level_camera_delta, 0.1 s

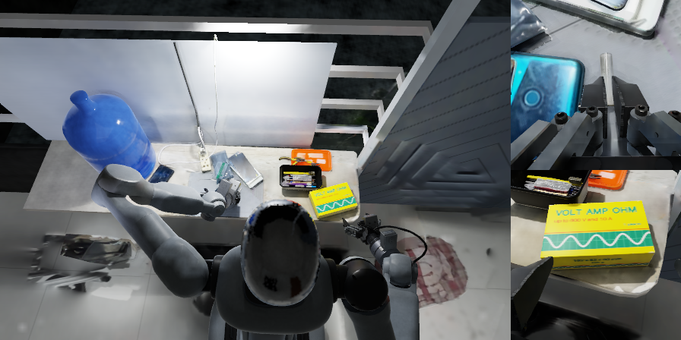R 380 1125 371, -19 59 78, 98 3 21, 98. L -95 1259 531, 27 82 51, 88 0 -48, 9. Camera 1272, -1 89 46, 100 1 0

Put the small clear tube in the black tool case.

L500501500500500500491
